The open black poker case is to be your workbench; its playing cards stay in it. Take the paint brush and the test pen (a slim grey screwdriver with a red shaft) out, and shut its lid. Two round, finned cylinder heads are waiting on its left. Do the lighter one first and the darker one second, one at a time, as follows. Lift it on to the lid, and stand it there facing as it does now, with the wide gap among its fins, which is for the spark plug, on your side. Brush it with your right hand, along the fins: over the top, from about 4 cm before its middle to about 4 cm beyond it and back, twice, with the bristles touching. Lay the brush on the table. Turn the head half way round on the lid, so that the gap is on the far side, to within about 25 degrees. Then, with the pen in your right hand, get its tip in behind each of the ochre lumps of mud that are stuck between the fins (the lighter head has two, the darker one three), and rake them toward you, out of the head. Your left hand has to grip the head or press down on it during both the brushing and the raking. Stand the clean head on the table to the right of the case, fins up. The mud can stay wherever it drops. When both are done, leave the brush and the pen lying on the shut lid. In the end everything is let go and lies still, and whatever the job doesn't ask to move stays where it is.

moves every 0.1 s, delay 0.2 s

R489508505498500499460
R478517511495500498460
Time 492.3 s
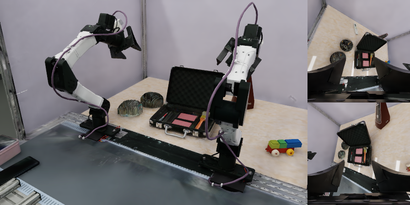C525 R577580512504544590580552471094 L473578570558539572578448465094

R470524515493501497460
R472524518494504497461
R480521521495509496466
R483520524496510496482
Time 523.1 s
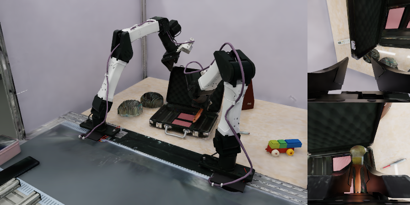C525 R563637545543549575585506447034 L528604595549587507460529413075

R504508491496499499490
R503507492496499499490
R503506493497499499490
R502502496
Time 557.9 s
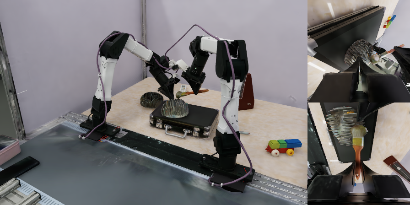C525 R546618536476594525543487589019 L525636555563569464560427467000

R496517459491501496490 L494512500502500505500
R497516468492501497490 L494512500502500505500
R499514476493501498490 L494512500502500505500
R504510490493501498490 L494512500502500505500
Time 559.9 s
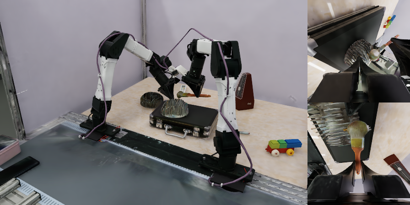C525 R551625544486597518545490589018 L525636555563569464560427467000

R497504450492500495490 L494512500502500505500
R497506451492500495490 L494512500502500505500
R497509452492501495490 L494512500502500505500
R497512456492501495490 L494512500502500505500
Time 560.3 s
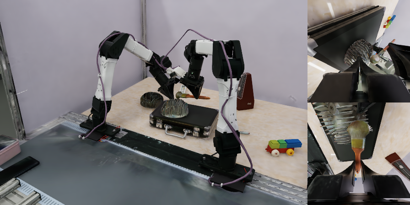C525 R548624535489598519544488589019 L525636555563569464560427467000

R497514459492501496490 L494512500502500505500
R499512469493501497490 L494512500502500505500
R502511477494501497490 L494512500502500505500
R509495483496510498490 L494512500502500505500
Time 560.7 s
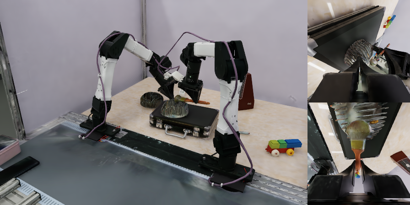C525 R546626526492599515543490590018 L525636555563569464560427467000

R514482483498518499490 L494512500502500505500
R528482483499524500490 L496507500502500505500
R541484486500527500490 L499502501502500505500
R540488490501522500490 L499501501502500505500
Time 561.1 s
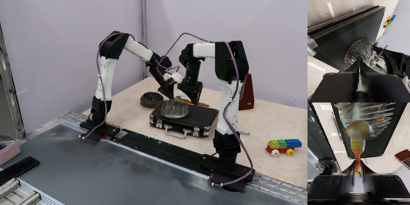C525 R546625523493599514551492585018 L525636555563569464560427467000

R543497490500521500490 L499495501503500503500
R542506488499518500490 L499489501505500501500
R541510488498517501490 L500485501506500500500
R545511491500519501490 L500478501508500498500
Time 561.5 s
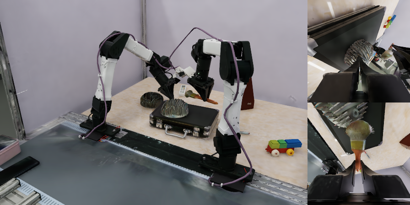C525 R559621524496598519569489571018 L525636555562569463561428467000

R543509494501519502490 L500472501509500496500
R539509495502517502490 L501468501509500494500
R540509495502518503490 L503463500508500491500
R540510495503518503490 L506459498507501489500
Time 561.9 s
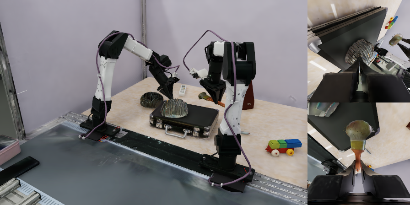C525 R574624523500598520583489555018 L523635556561572468563431464000

R537509495502517503490 L507459497506501488500
R538510495502517503490 L507463493505498494500
R538511496502517503490 L507468491504495499500
R536512497502516504490 L507471490503492502500
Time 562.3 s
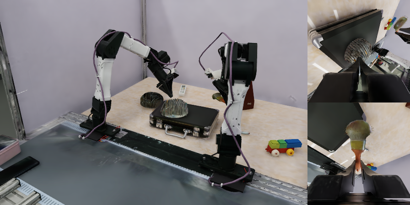C525 R587625522503597523591488539018 L523631557564572472561431461000

R538515497501517504490 L509471488502490505500
R539518497501518505490 L510470489502488506500
R536517498501517505490 L510469492503487506500
R538518499502519504490 L511468492503486506500
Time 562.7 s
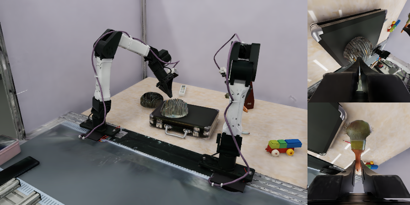C525 R600627522506597525597489521018 L522631554556580478571440464000

R538518500503520504490 L511468492503484508500
R531516502503517503490 L510468493503485506500
R531521501503519503490 L510470491503484507500
R529526500504521503490 L509475491502482510500
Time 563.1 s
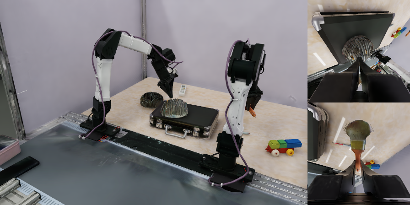C525 R612632520508596525600491501018 L523630551547587486582451471000

R522522500504517503490 L508477492501485507500
R520531495503519504490 L509480491501484508500
R515540491503521505490 L508485491501483510500
R510538491502518505490 L508486492500485508500
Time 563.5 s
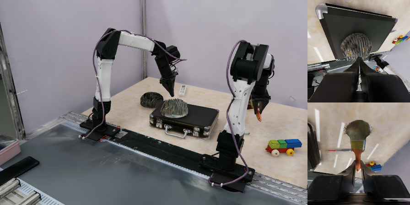C525 R620637520513595527598492483018 L523628549537593493590462480000

R510540490501518505490 L509485491501485508500
R510534494502516503490 L507485491501485508500
R510533494502515503490 L507484492501485508500
R507527493501512503490 L508483492501488504500
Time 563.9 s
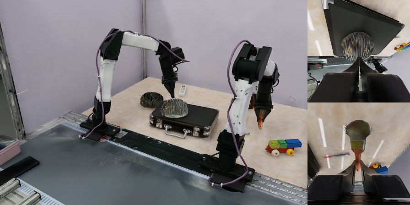C525 R624646518514595527594495467018 L523629548524597498597476490000

R504525494498508504490 L506485491501487506500
R501523495496505504490 L506485491501486507500
R499523495495503505490 L508485490501486507500
R499518494496502504490 L507486491501488504500
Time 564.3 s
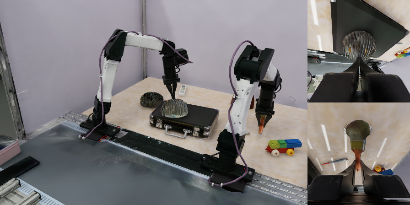C525 R626652518515595526591497459018 L523629546514599501599486498000

R500513495496502503490 L504485493501491501500
R501510496497501503490 L503484495501493499500
R501512497496501503490 L505484495500495498500
R501513496496501504490 L506484495500496497500
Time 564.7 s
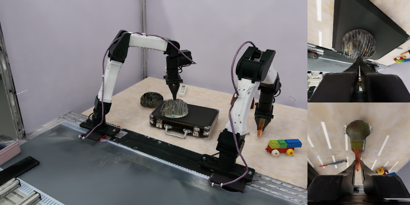C525 R625656517512597523591499458018 L524629545507600503600492505000

R501512496496501504490 L508484495500497496500
R500508495497501503490 L508486496501498496500
R500505495497501502490 L505489497500499497500
R500503494498501502490 L502493498
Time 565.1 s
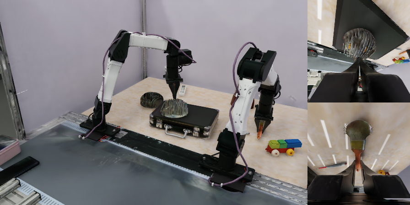C525 R625659518510597520591499458018 L525627544508600503599492508000

R500503494498501502490 L500496500
R500503494498501502490 L500497500
R500503494498501502490 L500497500
R499503495498501502490 L500497500
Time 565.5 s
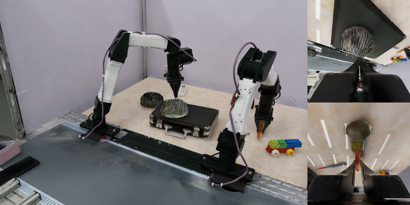C525 R625659518510597520591499458018 L525626544508600503599492509000

R499503496 L500498500
R498502497 L500498500
R498502498 L500498500
R498502497 L501498500
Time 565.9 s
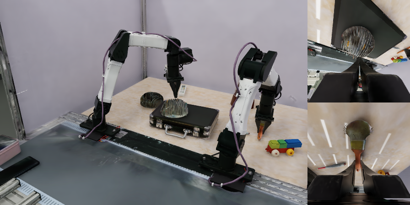C525 R626659517509598520590500457018 L525626544508600503599492509000

R498502498 L501498500
R498502498
R498502498
R498502498
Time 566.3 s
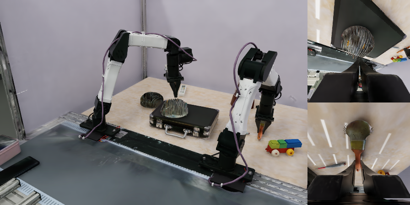C525 R626660517509598520590500457018 L525626543509600503599491509000

R498502498
R498501498
R498501498
R498501498499500501514 L500500500501500499540
R499500498499500501511 L500500500501500499540
R499489499499500500510 L500500500501500499540
R502475502 L500502501500500500539
R502463505502503498500 L499504501500500501535
R501456507504505497500 L499505500500500502521
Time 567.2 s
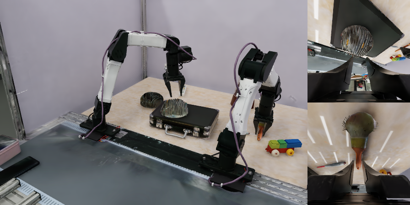C525 R624660515506599516590501457029 L525624543510599503599489508049

R493463507504512499500 L499505499
R485471507503519500500 L499505500
R480480507503524501500 L498505501
R477485509502527501500 L498505501
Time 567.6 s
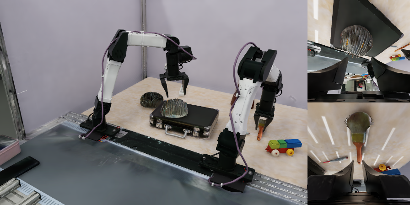C525 R623654515504599514587503451029 L525624543511599503599489508077

R477487509503528501500 L499505500
R476489506502529501500 L499504500
R475491504502530502500 L499504500
R475493503501530502500 L499504501
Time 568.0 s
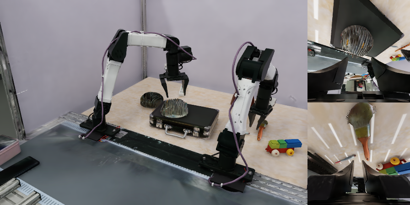C525 R616653517503599512573506432029 L525625543511599503599489508077

R475493504501530502500 L499503501
R475493504501530502500 L499503500
R475493504501530502500 L500501500
R475493504501530502500
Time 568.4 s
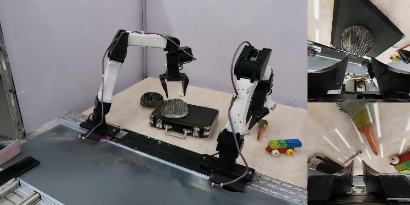C525 R608654517500600508549507413029 L525626544509600503599490509077

R475493504501530502500
R474494504502530502500
R482493504502522501500
R484493504503521501500
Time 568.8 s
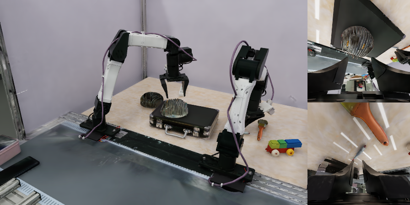C525 R600654518498600506523506403029 L525626544509600503599491509077

R486493506503519501500
R484493505503518501500
R487492505504513500500
R489492505504511499500
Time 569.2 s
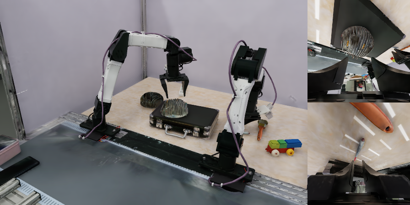C525 R597655517496600504505504400029 L525626544509600503599491509077

R490493505504511499500
R489493505504511500500
R488494505504511500500
R488494505504511500500
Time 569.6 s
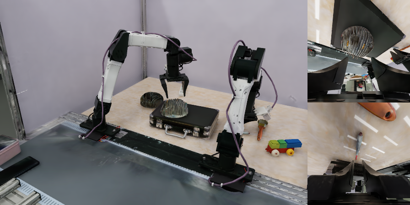C525 R593655518495600503492503400029 L525626544509600503599491509077

R491493505504508499500
R494493505505505499500
R497493505505503498500
R498493504505501498500
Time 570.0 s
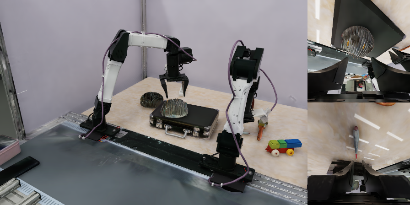C525 R590655518494600503483502401029 L525626544509600503599491509077

R499492504505500498500
R499492504505499498500
R499493504504499498500
R499496503503499498500
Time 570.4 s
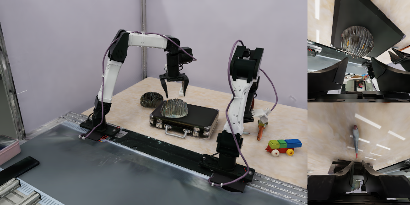C525 R590654518494600505482504402029 L525625544509600503599491509077

hold
R500502499
hold
hold
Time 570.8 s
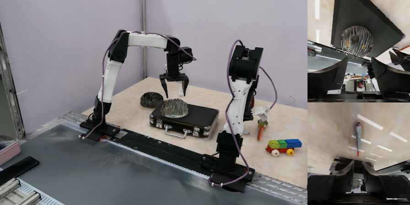C525 R590653519496600507483507402029 L525625544509600503599491509077

hold
R499509501497501501500 L499504500499498501500
R497518503495502502500 L498507500499496502500
R497518503495502502500 L498507500499496502500
R497522502494502503500 L497510498498495503500
R499520502495501502500 L496513498498494504500
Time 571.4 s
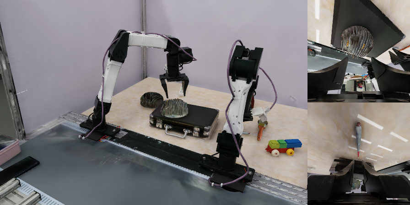C525 R589655519495600506482505402029 L525626544509600503599491510077

R500516502496501501500 L495513498498495504500
R500516502496501501500 L495516497498496505500
R500515502497500501500 L494518497498497506500
R500516501496500502500 L495519496498498506500
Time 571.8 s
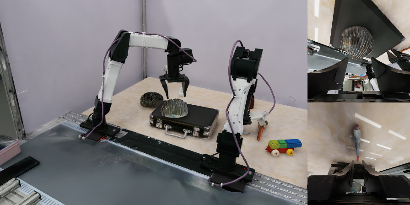C525 R589659519493600503481501402029 L525627544507600503599493513077

R501514500497500501500 L494517497498498505500
R500510500497500501500 L494515497498499505500
R501506501 L494515497498499505500
R500506500 L495516497498499505500
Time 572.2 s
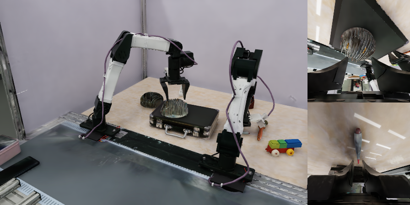C525 R589662520493600502481501402029 L525630543504600502599496514077

R500506499 L495516497498499505500
R500506499 L495513497498499504500
R500505500 L495509497499499503500
R500504500 L495507497
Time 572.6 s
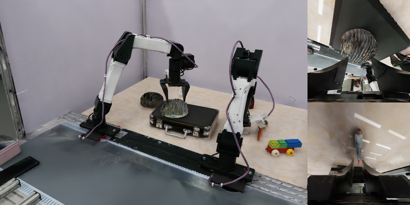C525 R589662520493600502481500402029 L525633543501600501599499514077

R500504500 L495507497
R500504498 L495507497
R500504498 L495507497
R500504498 L496506497
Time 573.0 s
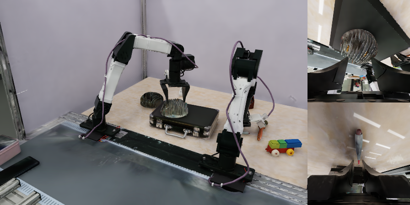C525 R589662520492600501481499402029 L525633543500600501599500515077

R500504498 L498504498
R500503498 L500502499
R500503498
R500504498
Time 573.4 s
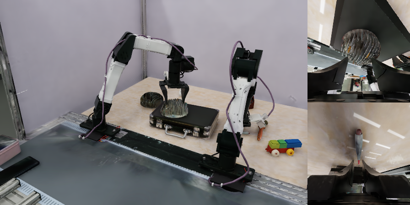C525 R589662520492600501481499402029 L524635542499600500599502515077

R500504498
R500503498
R500504498499500500472 L500500501500500500460
R500504498499500500472 L500500501500500500460
R500503498499500500483 L500500501500500500460
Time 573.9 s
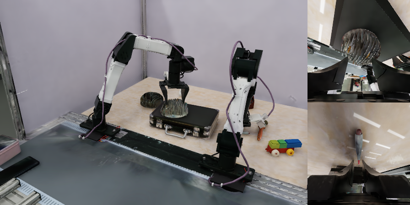C525 R589662520492600501481499402018 L524635542499600500599501515066

R501503499 L499500501500500500460
R501503499 L498500500500500500460
R501503499 L498500500500500500460
R500503499
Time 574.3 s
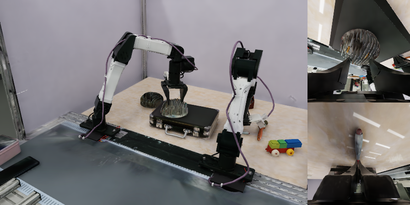C525 R589662520492600500481499402005 L524635542499600500599501516061

R500503499
R501488499 L499492500500504498490
R501472499 L499484500501508496490
R501462500501497500496 L503478499501512493490
R501453502504494500496 L507472498502515491490
R500456503508487501496 L508472498503534491490
R498459502512481502497 L509473499503552491490
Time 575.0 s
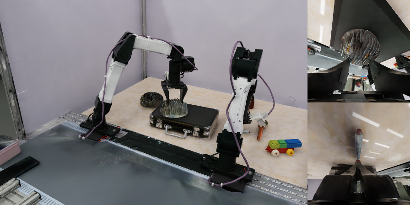C525 R589658521491600499482498402004 L524635543499600500600501510061

R497464503515477503496 L510473499504568491490
R497467504517474503497 L510477497503576493490
R499467506519473502496 L507480496503580495490
R499466508520473501496 L505481496504582496490
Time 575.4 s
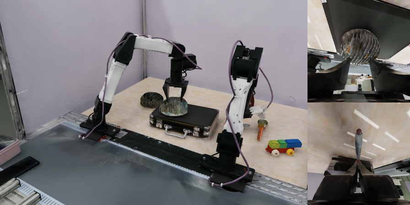C525 R588653521489599504496504400004 L524633544502600502595498469061

R500465510522472500497 L504480498504582496490
R500465512523472499497 L505479499504582496490
R501464513524472498497 L506478501504582496490
R502464514525473497497 L507479502504582496490
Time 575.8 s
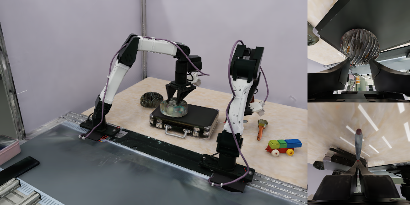C525 R587649521483598512522516404004 L524633542503600502541500409061

R502464515526473496496 L508480502504583496490
R502463515526473496496 L507480502504583496490
R502463516527473495497 L506480501504583496490
R502463516527473494497 L505479500504583495490
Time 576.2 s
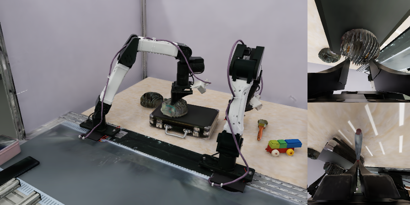C525 R587645523479595522543530415004 L525633543502600501468502405061

R503463516528473493497 L507473500503583493490
R503462516528473493497 L509473499503583492490
R503462516528474492497 L512476498502566492490
R502462516529474491497 L513479498501549493490
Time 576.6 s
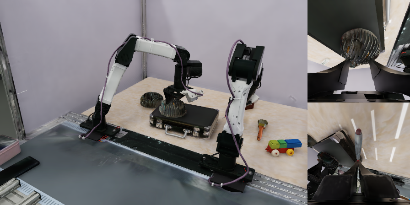C525 R587641524474591532561541432004 L523635543498600501412499452060

R502461516529474490497 L515483497500534493490
R502460516530474490496 L514485496499525494490
R502461515530475490496 L511488496499517495490
R502462515530475489496 L509490495499511496490
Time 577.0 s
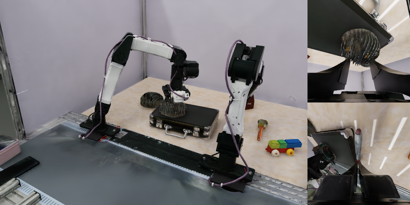C525 R586637526471587541576546455004 L524634544498600501401498489060

R501462515530475489497 L508493495498507497490
R500462514530475488497 L507496495498506497490
R499463513530475488497 L507498495498505498490
R499463513530476487497 L507501494498504499490
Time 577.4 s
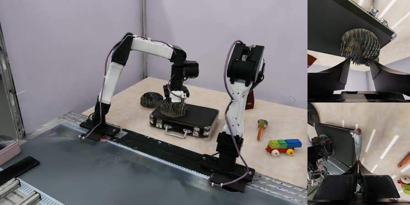C525 R587632528468581549587546481004 L524634544498600502400498495060

R499463512530476487497 L507501494497504499490
R498464511530477487497 L507501494497503499490
R498466510529477487497 L507501494497503499490
R497466509529477486497 L507501494497503499490
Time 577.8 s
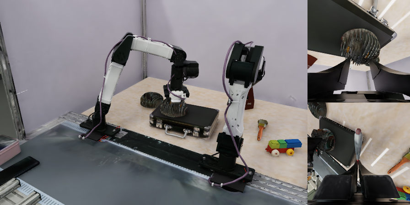C525 R587628531466575556592540503004 L524634544498600502400498496060

R497467509528478486497 L507501494497503499490
R496469508527480487497 L507501494497503499490
R496470507525483489497 L507500494497503499490
R496471506524484490497 L506500495498503499490
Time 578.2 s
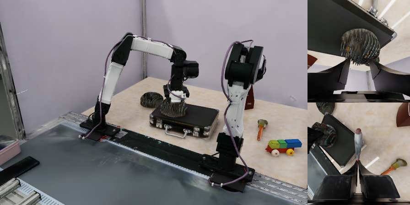C525 R587623533462568563593525529004 L524634544498600502400498497060

R497470506524484490497 L505500495498502499490
R496470506524484489497 L504501495
R496473505520487492497 L504500495
R495476503516490494497 L503500495
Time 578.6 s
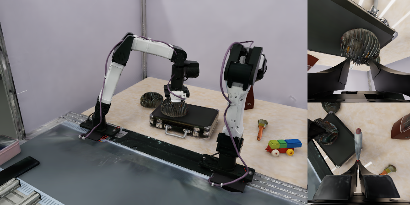C525 R587620534460562567590513542004 L525634544498600502400498498060

R496478502513493497497 L502501496
R496479502511495498497 L501501497
R496479502511496499497 L500500498
R496479501511496499497 L500500498
